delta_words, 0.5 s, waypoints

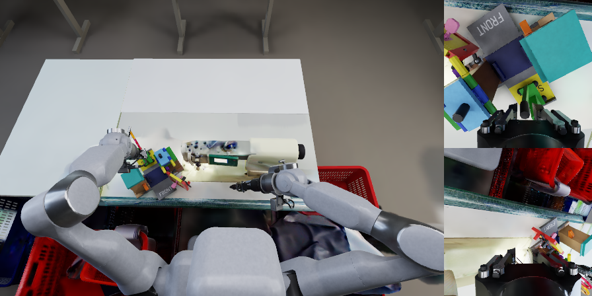R 29 963 286, -61 77 18, -78 -55 -29, 21. L -391 1020 446, -2 97 26, -100 0 -7, 25. Camera 1171, -2 90 44, 100 2 0

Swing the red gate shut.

R right 0 tipaway 0 open 1 L right 42 up 57 near 29 tipaway 10 ccw 9 tipright 3 open 7
